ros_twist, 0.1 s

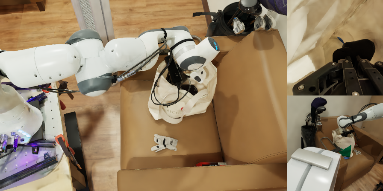R 626 48 -41, -51 4 -86, 3 100 3, 10. Camera 360 -536 1112, 12 45 -89, 96 -28 -1

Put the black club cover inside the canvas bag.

twist: {linear: {x: 0.000, y: 0.000, z: 0.000}, angular: {x: 0.00, y: 0.00, z: 0.00}}
gripper: {position: 0.000}
